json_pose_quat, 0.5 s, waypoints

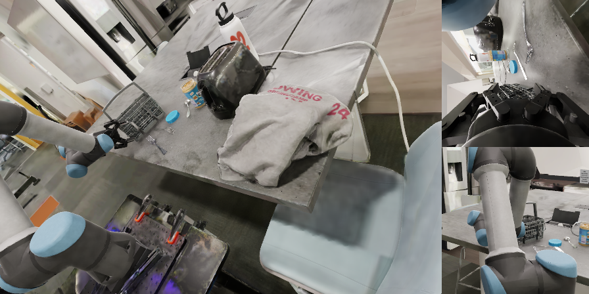R 440 392 84, 78 -47 -43, -33 27 -90, 85. Camera 134 -720 501, 39 70 -60, 47 -71 -52
{"arm": {"position": [0.440, 0.392, 0.084], "rotation": [0.279, -0.392, 0.748, -0.458], "gripper": 0.085}}

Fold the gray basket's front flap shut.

{"arm": {"position": [0.438, 0.385, 0.073], "rotation": [0.281, -0.391, 0.748, -0.456]}}
